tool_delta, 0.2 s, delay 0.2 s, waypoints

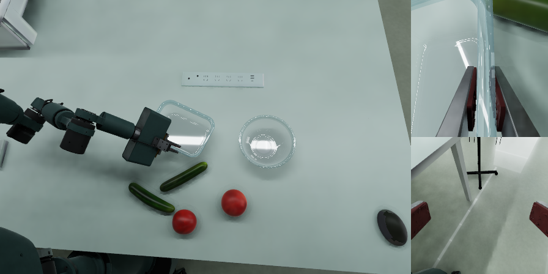R 57 655 -381, 71 62 34, 41 2 -91, 86. L -140 719 216, 61 79 -6, -45 28 -85, 9. Camera 762, -6 94 33, 100 6 0

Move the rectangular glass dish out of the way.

R500500500500500500500 L514492478501500501491
